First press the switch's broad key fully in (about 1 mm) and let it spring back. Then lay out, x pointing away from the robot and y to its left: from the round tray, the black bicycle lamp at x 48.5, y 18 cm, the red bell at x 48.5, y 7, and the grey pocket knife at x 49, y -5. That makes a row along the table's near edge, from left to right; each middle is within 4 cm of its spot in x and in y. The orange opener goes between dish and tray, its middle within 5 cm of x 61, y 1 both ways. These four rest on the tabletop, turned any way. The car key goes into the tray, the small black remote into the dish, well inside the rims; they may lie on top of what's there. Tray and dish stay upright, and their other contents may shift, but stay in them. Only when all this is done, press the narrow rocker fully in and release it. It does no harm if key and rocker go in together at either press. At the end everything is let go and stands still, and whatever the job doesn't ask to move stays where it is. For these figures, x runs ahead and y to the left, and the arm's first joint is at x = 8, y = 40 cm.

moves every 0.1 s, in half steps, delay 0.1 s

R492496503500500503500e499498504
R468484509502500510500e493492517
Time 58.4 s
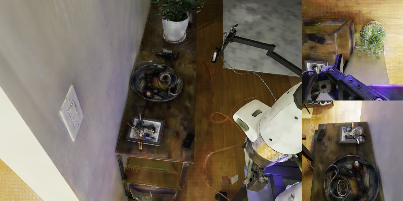C552 R563660318500599516484516403088e683599307

R429466520501498523500e482484538
R389444532504498535500e468474563
R349422537503498545500e451464588
R318406536502500552500e431456605
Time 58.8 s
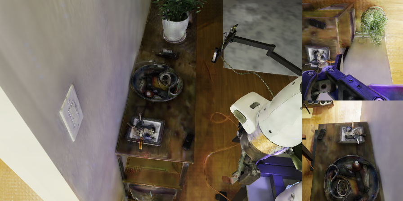C552 R553656321487598517483515403088e682598311

R294394534499500558500e410450610
R281390530498500560500e396450605
R275388525497498561500e384454595
R280390516498496560500e377458581
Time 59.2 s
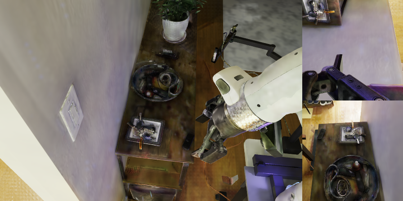C552 R525640328456588517481509402088e673593325

R295394505499494558500e378464565
R315402494498492554500e384472549
R340412484500490548500e394478535
R368424479501490541500e408482522
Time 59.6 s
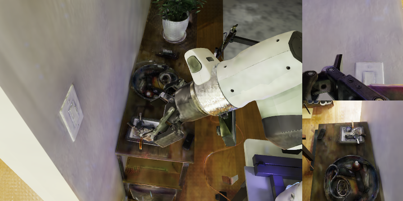C552 R496626329431571513484503401088e657588336

R398438479501492533500e426486514
R428454482500494521500e447490506
R457468488499498513500e466494502
R476476494501500508500
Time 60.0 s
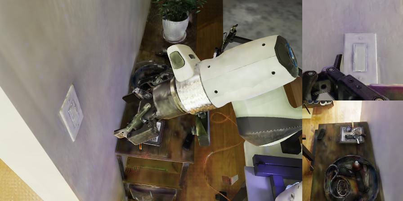C552 R482619327420560509489500401088e648586339

R484482497500502506500
R489484498
R489486498
R489486498
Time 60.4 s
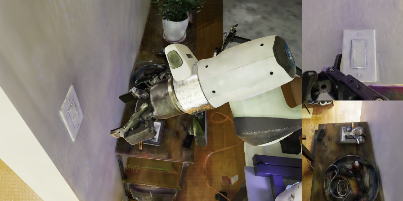C552 R481618326420559509489500401088e646586338

R490488499
R493494499
R494498500
hold
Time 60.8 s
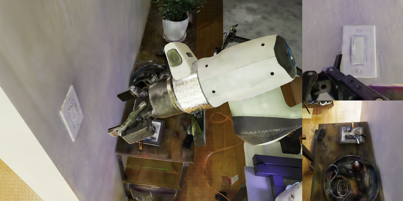C552 R480617326419558510488500401088e646586339

hold
hold
hold
hold
R485508505500500500460
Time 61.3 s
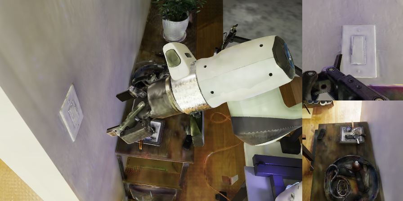C552 R479617326419557510488500401088e645586338

R467518510500500500460
R450526517500500500460
R439532518501500499460
R434532517501500499460
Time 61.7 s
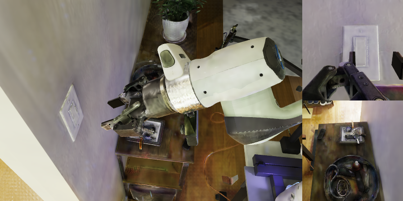C552 R476619328418557510488500401051e642585337

R433530515501498499460
R436526515501498499465
R443524513501498499481
R451518513501498499493
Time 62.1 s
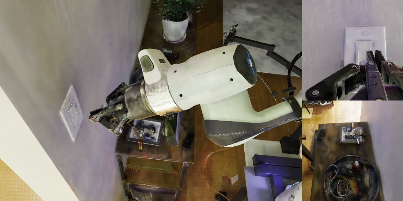C552 R467624330418557510488500401004e633584334

R459516509
R468512509
R478508507
R483504507
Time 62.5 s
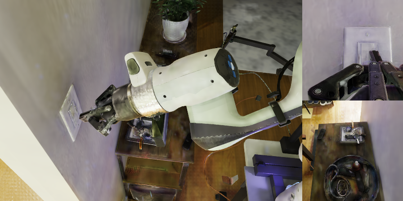C552 R461626331418557510488501401000e626583331

R486502506
R488502505
R488502505
R490502505
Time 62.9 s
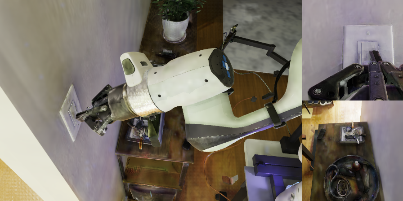C552 R459626332418557510488501401000e624583329

R490504505
R490504505
R492504506
R492504506
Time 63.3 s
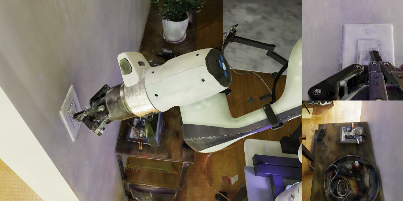C552 R458626331418557510488501401000e623583329

R492504506
R492504506
R492504506
R492504506
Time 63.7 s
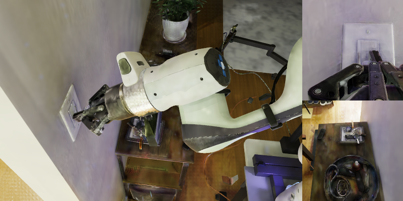C552 R458626331418557510488501401000e623583329

R492504506
R492504506
R492504506
R492504506
R492504506
R492504506
R492504506
R492504506
R492504506
R492504506
R522514509498500493500
R550522513498500487500
R577534515497500482500
R580530512496500483500
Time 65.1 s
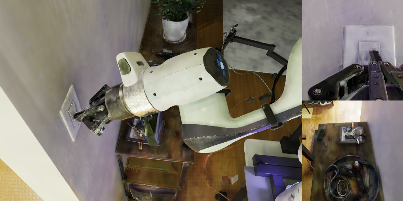C552 R458628332420559511488502401000e623583329

R586542518492504482531
R586558523488510481531
R587576529487514478530
R573562520489510482517
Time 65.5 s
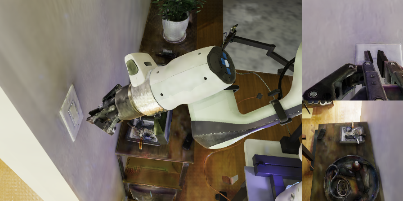C552 R465634336425565514483502401020e628583332

R566566522489512482500
R562570523488514481500
R564580530487518478500
R557566524489514482500
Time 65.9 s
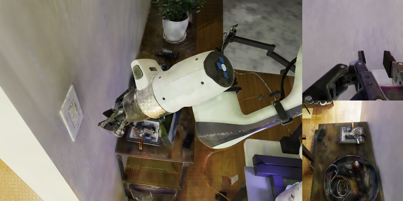C552 R471643341432571517476500403031e629583332

R554570527489514482500
R554576529490516481500
R554588535487520478500
R546574527489516482500
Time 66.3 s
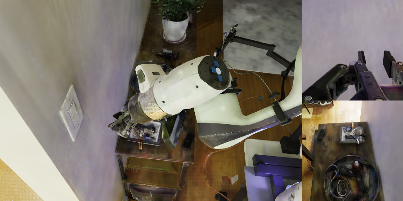C552 R476652346439577520468499405031e630583332

R541578529490518481500
R540586530489520479500
R542596534487522475500
R534580528489518479500
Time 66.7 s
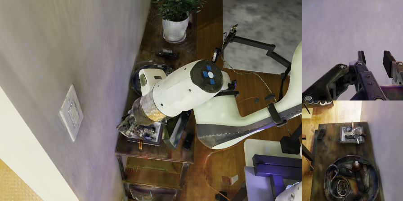C552 R481662351447581523460499409031e628583332

R531584528489518479500
R533588526489520479500
R534598531486522477500
R531582522489518479500
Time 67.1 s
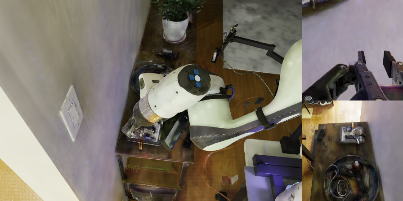C552 R484673356456586524451499413031e623583329

R528584522488522481500
R525588523485524481500
R524582521485526484500
R521588527483530483500
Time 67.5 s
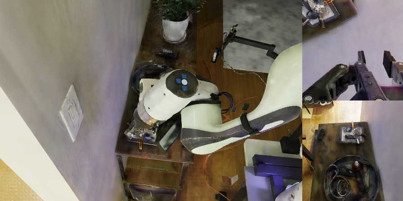C552 R487684360465591524440498420031e616584324

R517592532482534484500
R513578528485528487500
R512582535486530485500
R511588536485534487500
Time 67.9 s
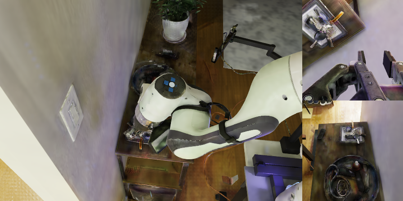C552 R489695364474594522428496431031e607586317

R512576529484528488500
R509584529482530487500
R510590528481534486500
R508578521481528488500
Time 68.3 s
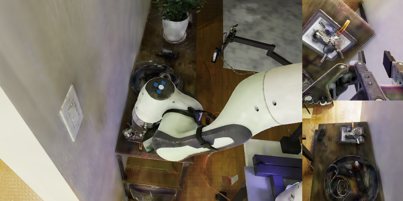C552 R489706368481596520417495444031e596590312

R507584525479530487500
R506590524477534487500
R507576519480530490500
R504582522480534490500
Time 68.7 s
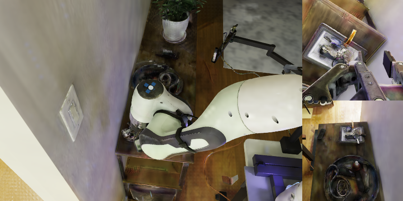C552 R490717372488598515409496458031e586596311

R504588522478538489500
R504576514478534491500
R503582518477538490500
R502582515475538492500
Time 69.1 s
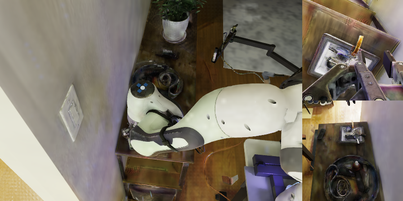C552 R490728376495599511404498473031e578603312

R502568510477534493500
R500562506481528494500
R500556500486524498500
R501550493487522499500
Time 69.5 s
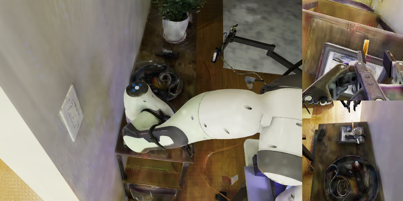C552 R490737379500600506401500488031e571610314

R502546491489518501500
R504538493489516501500
R502534494490514502500
R503530497489514503500
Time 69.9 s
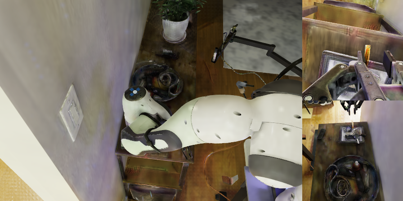C552 R490743379501600505400501495031e568614315

R503528497489514503500
R503528497490514505500
R503526497492512503500
R503522497492510503500
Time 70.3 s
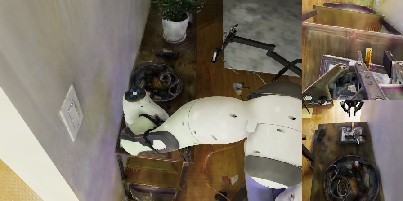C552 R490745379501600504400501499031e567615315

R501516496492508503500
R501512496492506503500
R503510497492506503500
R504510496492506503500
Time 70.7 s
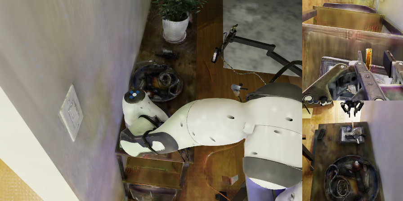C552 R490747379502600504400502500031e566616315

R504510496492506503500
R505508497492504503500
R504506498495502503500
R504502498
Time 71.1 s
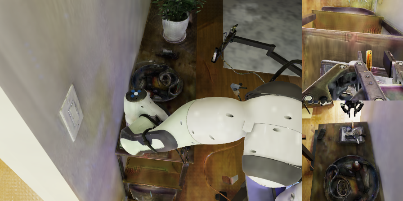C552 R490748379500600501400500503031e566616316

hold
R501498496
R501498496
R503498497
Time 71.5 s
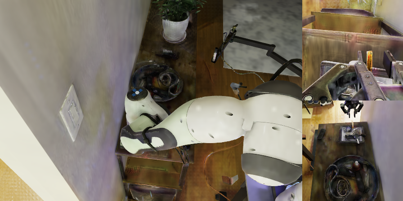C552 R490748379500600500400500503031e566616317

hold
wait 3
R501498499
R501504511500496500500
R500510524500490500500
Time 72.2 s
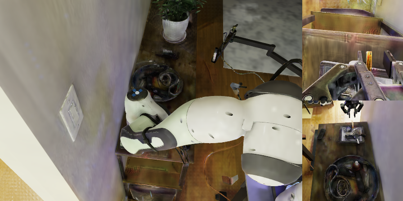C552 R490748379500600500400500502031e566617317

R496522526500492500500
R490534526
R486548519
R484558515
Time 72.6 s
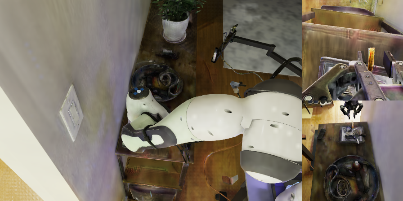C552 R491750381499600500400499499031e565617319

R482562511
R484560512
R488554508
R492546506
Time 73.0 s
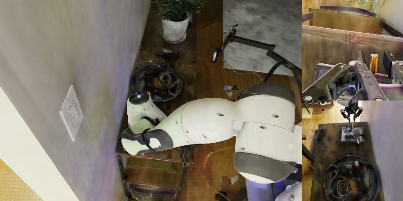C552 R491757381499600500400499499031e563621320

R492534506
R491522508
R491514508
R489512509
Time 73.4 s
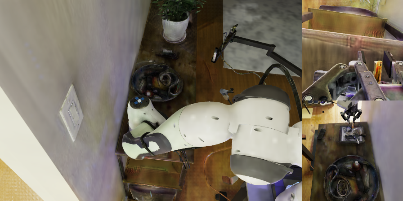C552 R491761381500600500400500499031e562623320

R491512508
R491512508
R492510506501500499469
R495510503501500499469
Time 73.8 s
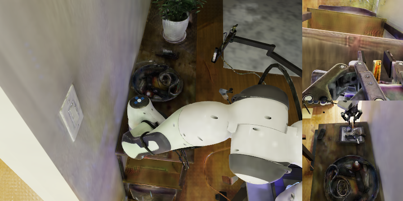C552 R491761382499600500400499499031e561624321

R495506503501500499470
R496504502499500499486
R499504501499500499490
R501502501499500499490
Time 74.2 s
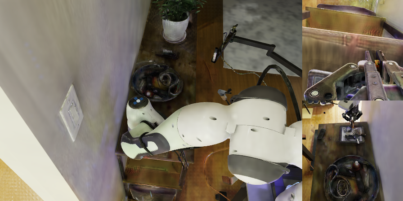C552 R490762382499600500400499498010e561625321

R505490491499500499490
R505480483
R504462477
R505444473
R507414474
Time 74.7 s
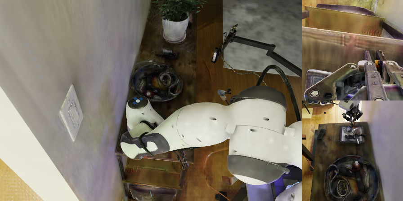C552 R489761382499600501400499498010e561624320

R513390479
R522406482
R530430484500504494490
R537460485498504493490
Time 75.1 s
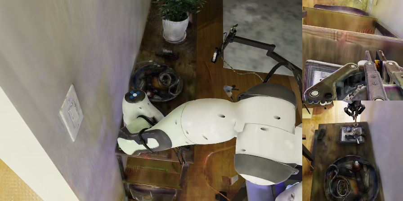C552 R485751381497600500400497497010e563620319

R539478486499502492490
R536484487501502493490
R532482488501502493490
R528482487
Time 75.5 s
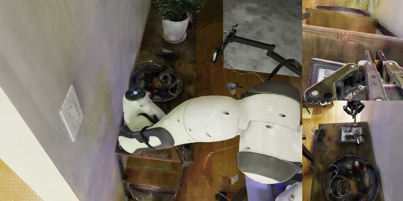C552 R487749380498600500400498498010e565618319

R521482489
R511488494
R506494500
R500500503
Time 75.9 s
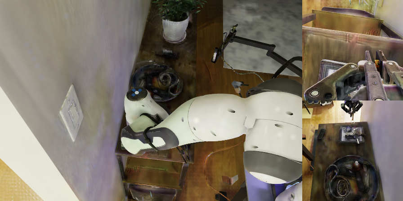C552 R490747378500600500400500498010e567615318

R497504503
R495506503
R495504503
R495504503
R495504503
R495504503
R495504503
R495504503
R509504529500504500490
R523504555500506500490
R533504577500510500490
